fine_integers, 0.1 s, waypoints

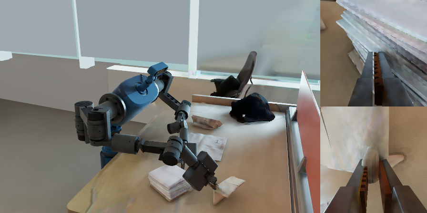R 768 -311 94, 45 42 -79, -29 -76 -57, 9. L 578 -209 62, 35 -84 -41, -93 -38 -1, 0. Base. Camera 1065 -1369 844, -44 83 -34, 89 47 0
76758,-31129,9423,-24826,5751,-4910,873,57751,-20905,6160,18431,-12454,12069,0,0,0,0

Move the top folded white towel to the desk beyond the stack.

76627,-32710,8406,-24932,5912,-5192,0,57808,-20909,6558,18485,-12464,12049,0,0,0,-8
